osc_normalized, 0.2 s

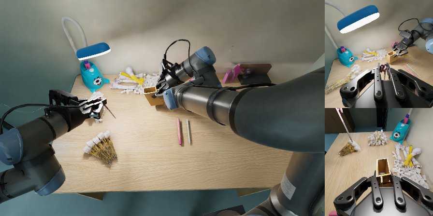R 609 -132 127, 15 65 -74, 98 -22 0, 39. L 515 87 247, 68 -57 -46, -60 -79 11, 22. Camera 104 -62 775, 53 -12 -84, -20 -98 1

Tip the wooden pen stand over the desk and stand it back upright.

[0.000, 0.000, 0.002, 0.000, 0.000, 0.000, 1.00, 0.000, 0.000, 0.000, 0.000, 0.000, 0.000, 1.00]
